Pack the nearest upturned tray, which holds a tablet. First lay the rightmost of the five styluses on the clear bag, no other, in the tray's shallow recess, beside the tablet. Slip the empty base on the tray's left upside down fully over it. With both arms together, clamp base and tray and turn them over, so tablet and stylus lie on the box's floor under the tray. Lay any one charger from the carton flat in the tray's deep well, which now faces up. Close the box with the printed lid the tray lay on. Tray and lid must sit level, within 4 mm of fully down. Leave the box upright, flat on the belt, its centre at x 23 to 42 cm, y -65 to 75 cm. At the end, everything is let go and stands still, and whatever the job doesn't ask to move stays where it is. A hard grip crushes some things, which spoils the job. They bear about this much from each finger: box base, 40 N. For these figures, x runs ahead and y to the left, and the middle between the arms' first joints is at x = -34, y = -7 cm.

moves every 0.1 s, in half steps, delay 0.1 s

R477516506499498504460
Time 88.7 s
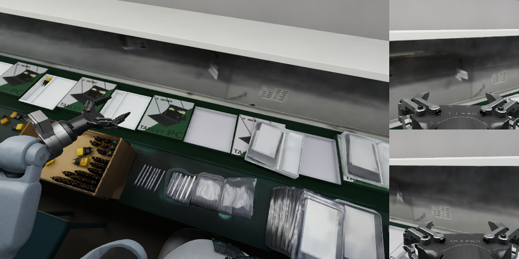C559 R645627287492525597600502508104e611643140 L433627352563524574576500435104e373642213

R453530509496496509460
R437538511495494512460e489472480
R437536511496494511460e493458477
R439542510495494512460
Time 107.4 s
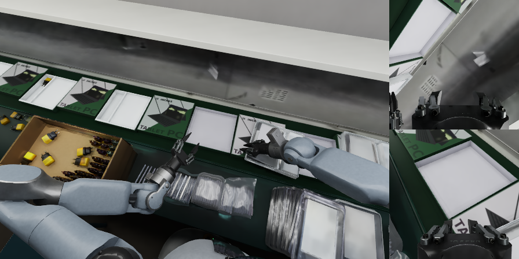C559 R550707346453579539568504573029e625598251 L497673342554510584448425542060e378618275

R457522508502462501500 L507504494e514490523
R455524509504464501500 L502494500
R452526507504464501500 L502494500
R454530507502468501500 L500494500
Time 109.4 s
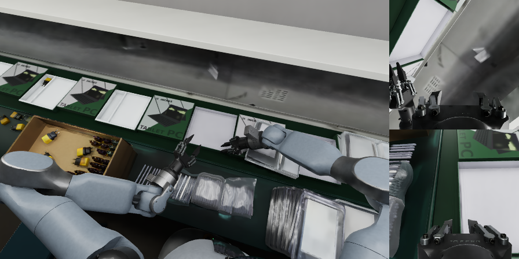C559 R528720350438576517528502596029e608609271 L498674341554511584450424541060e382615281

hold
hold
hold
hold
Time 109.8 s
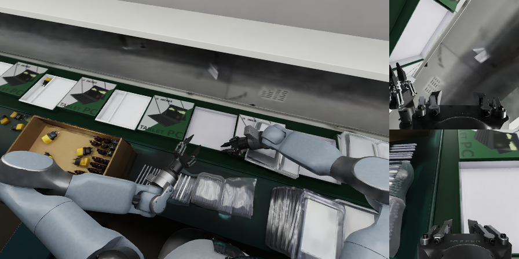C559 R528720350438576517527501596029e606610272 L498674341554510584450424541060e382615281

R489514505502498500500
R478530509
R471542509
R472540511
R478530509
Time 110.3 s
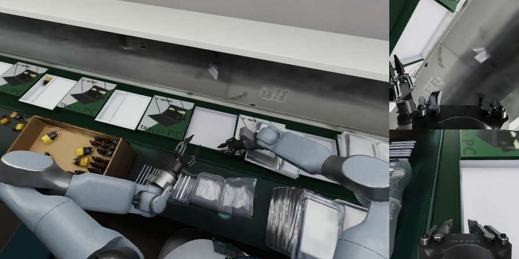C559 R523727351438577516527501596029e604613274 L498674341554510584450424541060e383615282

R481524507
R489516507e498524500 Le509488510
R491512504e501522498 Le509486512
R497506503
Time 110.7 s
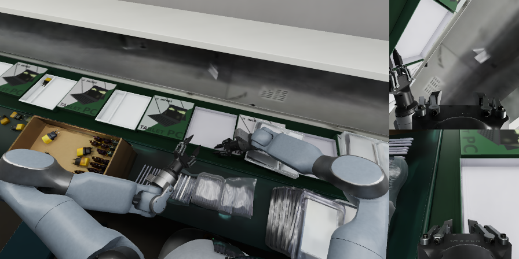C559 R520730352438576516526501596029e601617276 L498674341554510584450424541060e383614282

R504506501
R504502501500500500471
R502502501500500500471
R502502501500500500480
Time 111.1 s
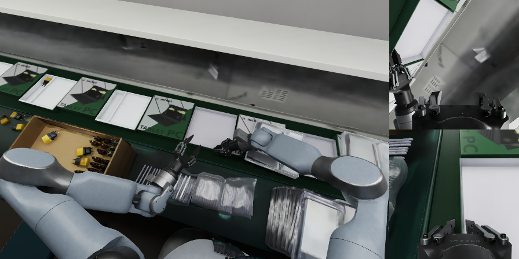C559 R520730352438576516526501596002e601618276 L498674341554511584450424541060e383614283

hold
hold
hold
R500488498
R500476498
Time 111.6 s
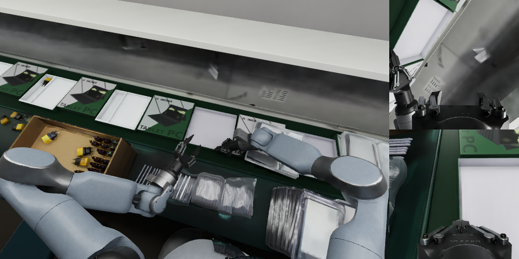C559 R520730352438576516526501596002e602617276 L498674341554510584450424541060e384613283

R498450500
R497432505 Le508490508
R499424506502506501498 Le509488510
R502426500502510500498e531464476
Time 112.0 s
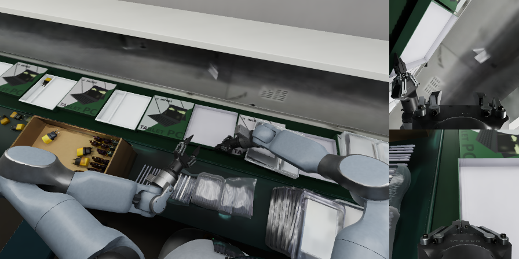C559 R520720352438577517528501596002e605612273 L498674341554510584450424541060e384613284

R511436493500520500498e543466465
R512440489498530500498
R516452482498534499498
R514456480498534500498
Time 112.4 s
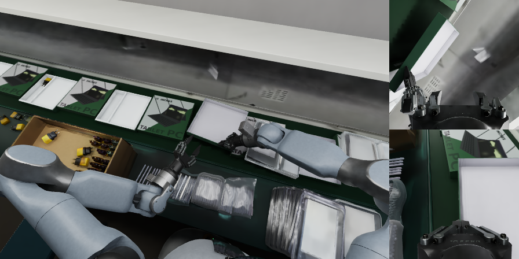C559 R524709351444578529547502588002e613606267 L498674341554511584450424541060e385612285

R512462481498534500498 Le509486512
R515466484498534500498 Le511486512
R508464490498532500498 L516504490509506510500
R507466496498534499498 L526512479517510521500
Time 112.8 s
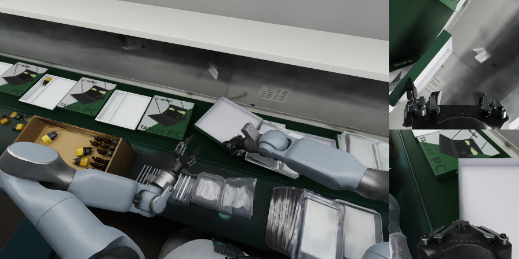C559 R528703349454579540569503573002e618602261 L499673340554510583453421540060e388611288

R501464504500534498498e496472499 L533518474521512526500
R500464508500534498498e485466508 L531522474521512526500
R495466515501534496498 L534518478521512526500
R492466518501534494498 L534520480522512525500
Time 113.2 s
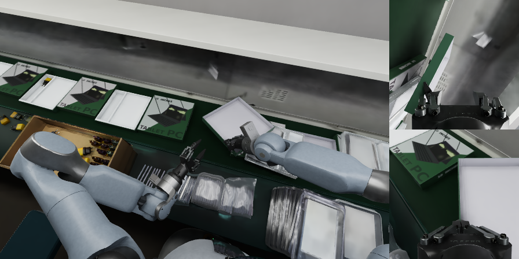C559 R530697351468580550586502551002e616598261 L506676335560508580472409530060e396612296

R485464524499534496498 L539516484522512524500e564502553
R485462530499534496498e451470536 L540518488522510524500e568500552
R486466536501532496498e445468538 L540514497519508518500
R490468535501526494498 L534514504513506513500
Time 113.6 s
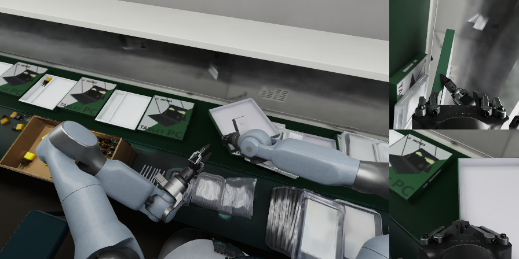C559 R527691356483582555596500529002e609595267 L514679332564506576488402517060e406613304

R492474529499522496498 L527508508511506510500
R492476529501518498498 L519506510506504507500
R493482524501514498498 L513502511e528490516
R494484520501512498498 L511498512e526490514
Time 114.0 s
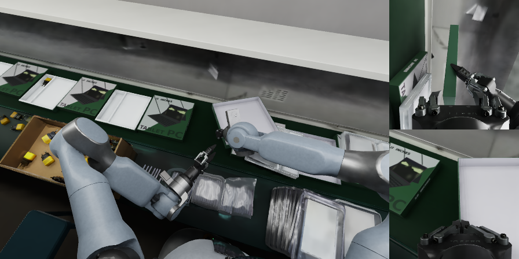C559 R525688360492583555599498516002e602593272 L519680334566506575493401514060e411614308

R496484517501510498498 L510500508504502501500
R496484517500510498498e488514511 L508502508
R496486517500510500498e491520513 L510502508
R493490514500510500498 L508502508501500504500
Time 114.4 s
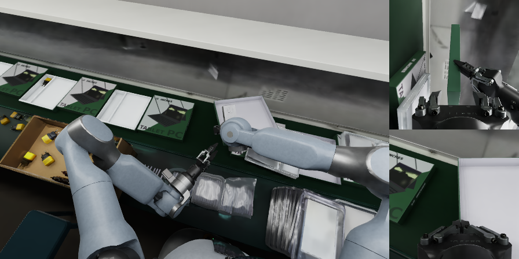C559 R525686363497583555600497509002e598594275 L521680336566504575493401512060e414613309

R497494507 L505502505
R497494505e500506502 L503498503
R503496503
R503498503
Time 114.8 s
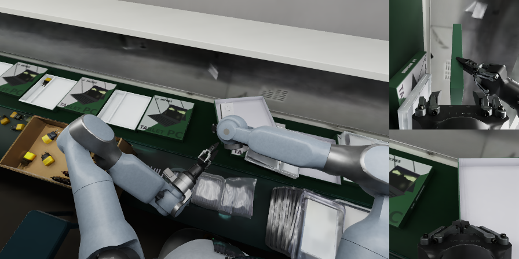C559 R524686363499583555600497507002e597595276 L521681336566506575494401512060e415613310

R505498503
R505496503
R503498503
hold
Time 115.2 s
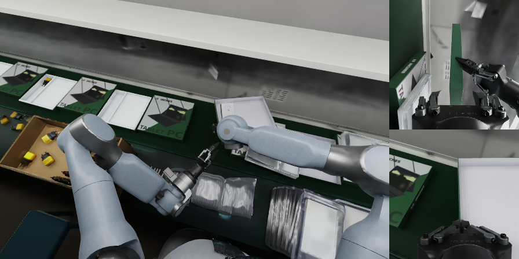C559 R524686364499583555600497506002e597596276 L521681336566505575495401512060e416613310

hold
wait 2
L519502520501500498500
L540504540
L541504542
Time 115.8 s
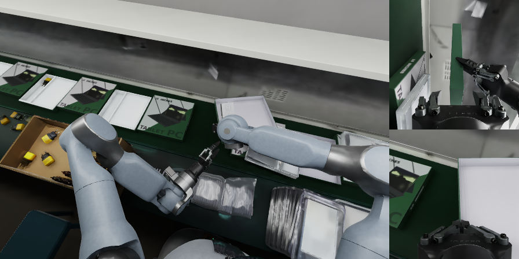C559 R524685364499583556600497506002e598596276 L525681340566504575494401511060e418613311

Re508518500 L531502534
Re510522500 L520504522
L513502513
R504500501 L506504507
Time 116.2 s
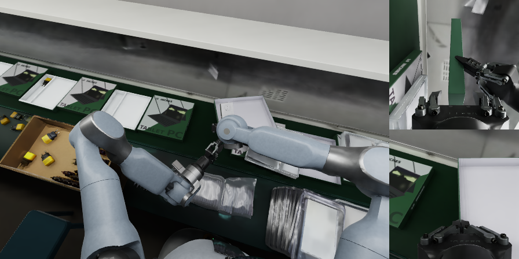C559 R524686364499583555600497507002e598598276 L530681345566504575494401511060e422613313

L503502503
L502502501500500500460
L502502500500500500460
L502502500500500500468
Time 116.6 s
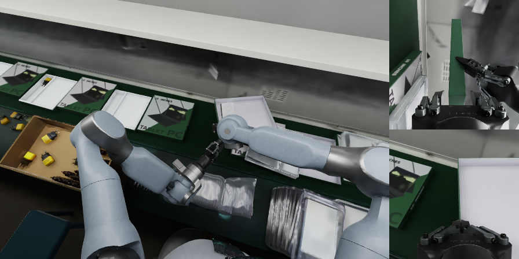C559 R524685364499583556600497506002e598598276 L530681346566504575494401511031e422613313

L501502498500500500486
L501500498500500500487
L500500498500500500487
L500500500500500500487
R500500500500500500528
R500500500500500500528
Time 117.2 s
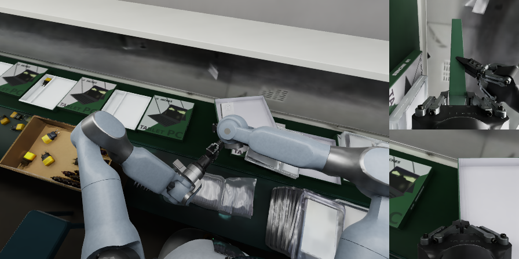C559 R524685364499583556600497506006e598599276 L530682346566504575494401511031e423613313

R500500498500500500523
R500500498500500500507
hold
hold
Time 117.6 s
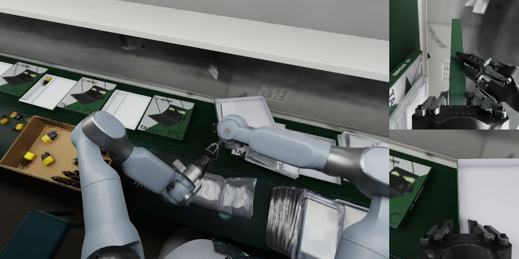C559 R524685364499583556600497506029e599598275 L530682346566504575494401511031e423613313

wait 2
R500476484
R502454467
R505438462502496500500e533482474 L499502504496500493490
R509442459503494497500e536484471 L500504508492500485490
R517448457503492497500 L498508517488500476490
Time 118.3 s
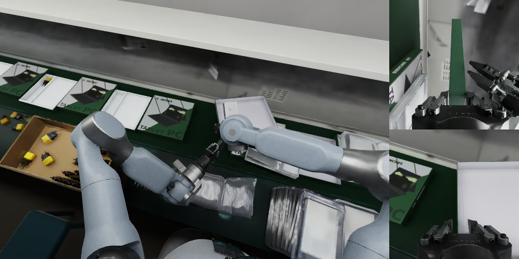C559 R526675357500583556600496507029e604594271 L531682346567503574489402514031e422615313

R520450454503488495500 L497508521484502469490
R535458455506486492500 L495508522482502467490
R541466455508486492500 L494506520480502468490
R550480457508482490531 L497500515480504468490
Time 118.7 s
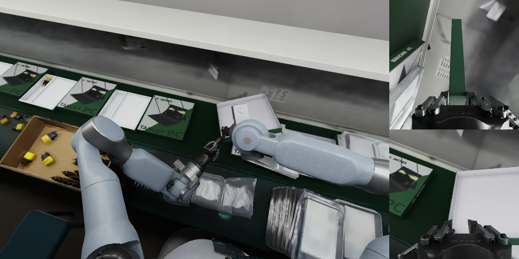C559 R533667349498580560598491515029e613590262 L530683349568497573467410527031e419619312

R555488462507480488531 L497498515479506470490
R560498467507482488522e547478431 L500494510479506470490
R561502469507482488506e545474428 L499488506477506471490
R567502472505484488500 L502484500475506473490
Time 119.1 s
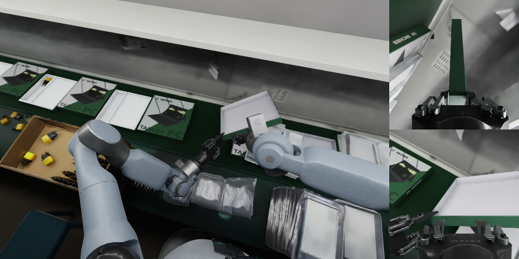C559 R545665343496576564594481527059e623588249 L531682350571493570450425543031e416621310

R568504474504486491500 L502480500475506473490
R566504476504488493500e537488421 L508470490473508473490
R564504477503488495500e529478421 L507466488472508476490
R567500480501490496500 L509454479470508476490
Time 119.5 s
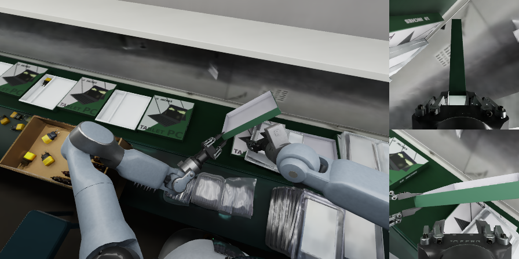C559 R558665338494575566590475536059e631588233 L531677349573494568441445559031e411620308

R572502481499494496500 L512450474470508476490e474470484
R570502483500494498500 L515444468470510478490e469470481
R570502483498496500500e512488431 L516442465469510481490
R571502485496498501500e504478437 L515444468469508481490
